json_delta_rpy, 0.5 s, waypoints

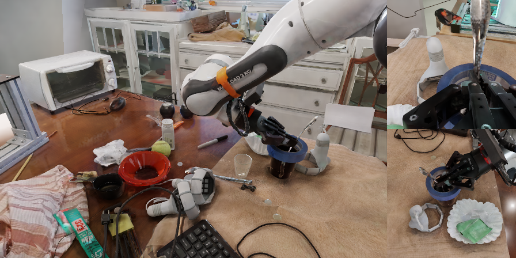R 469 -122 126, -90 -22 -38, -24 97 0, 7. Camera 385 523 511, 47 -73 -50, -85 -53 -1

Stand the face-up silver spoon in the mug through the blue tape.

{"arm": {"position": {"x": 0.0, "y": 0.0, "z": 2.0}, "rotation": {"roll": -0.1, "pitch": 0.5, "yaw": 0.2}, "grip": 0.20}}
